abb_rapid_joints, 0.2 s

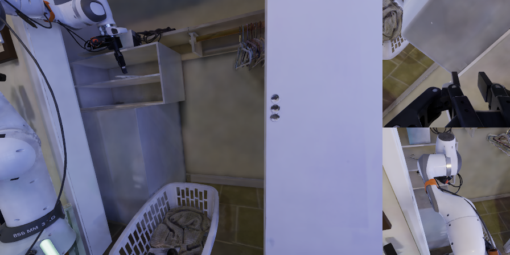R joints 0 -16 25 -92 8 97 44, 456 283 1016, 28 18 -94, 25 93 26, 30. Camera 81 -621 849, 67 71 -21, 71 -70 -10
MoveAbsJ [0.4,-15.8,25.1,-91.8,8.0,97.1,43.9], vmax, fine, tool0;
g_MoveTo 30.0;

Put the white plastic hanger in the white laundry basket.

MoveAbsJ [2.6,-1.7,30.8,-72.7,1.1,91.7,49.1], vmax, fine, tool0;
g_MoveTo 29.7;
